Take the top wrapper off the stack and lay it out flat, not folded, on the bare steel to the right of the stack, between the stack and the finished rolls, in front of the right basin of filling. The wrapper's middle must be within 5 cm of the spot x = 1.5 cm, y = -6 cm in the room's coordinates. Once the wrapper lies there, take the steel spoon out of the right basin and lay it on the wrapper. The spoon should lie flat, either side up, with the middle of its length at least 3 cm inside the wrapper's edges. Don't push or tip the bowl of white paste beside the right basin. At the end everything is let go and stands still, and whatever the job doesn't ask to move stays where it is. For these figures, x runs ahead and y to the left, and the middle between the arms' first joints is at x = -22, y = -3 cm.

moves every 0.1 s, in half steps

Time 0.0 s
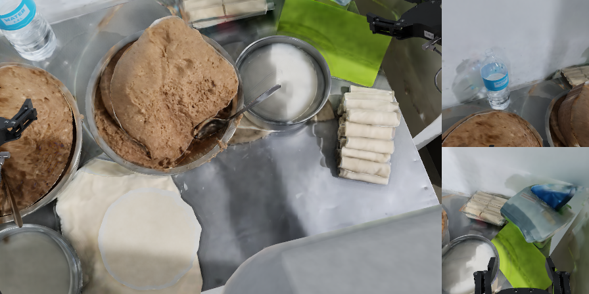C574 R565678358455557569585503553070e594670238 L412677314498559581600499503071e449667194

R494504489503492497500
R489506479507484494500
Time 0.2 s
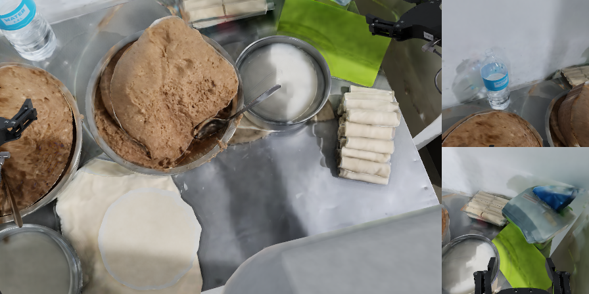C574 R564678357453556568583501556070e595669237 L412677314498559581600499503071e449667194

R475516452511468487500
R466524431516456480500
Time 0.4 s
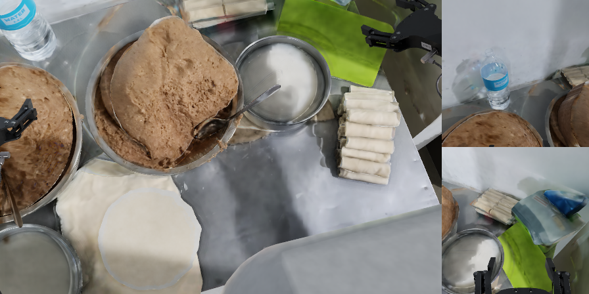C574 R561678352447555565574493567070e599668233 L412677314498559581600499503071e449667194

R463534417517450477500
R462534415517448477500
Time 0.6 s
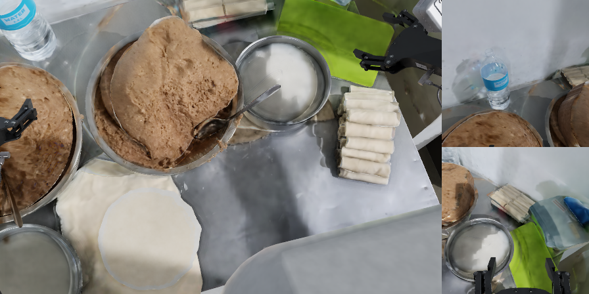C574 R557681344440555559560482578070e604666228 L412677314498559581600499503071e449667194

R461534412517446477500
R460532414517446477500
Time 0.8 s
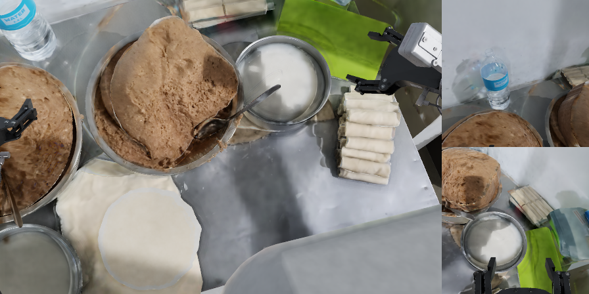C574 R553684336434556550541471586070e608663224 L412677314498559581600499503071e449667194

R459534416518446475500
R459534418520446476500e563456492
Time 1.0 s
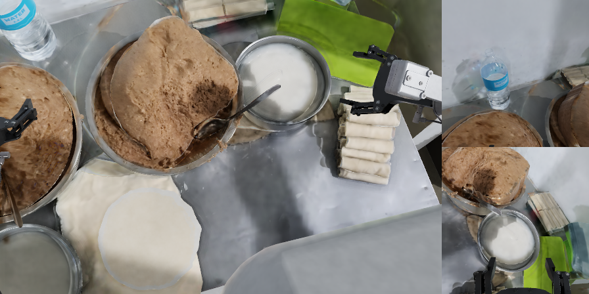C574 R548686328430558541521461590070e613659223 L412677314498559581600499503071e449667194

R453534420519446477500e564456505
R453536422517446477500
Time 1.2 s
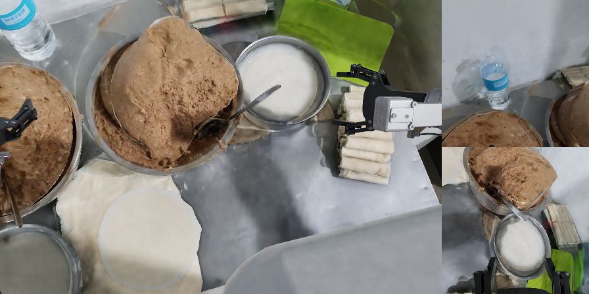C574 R544690320428561532500454589070e619655224 L412677314498559581600499503071e449667194

R446536428519446477500
R443536431519444477500
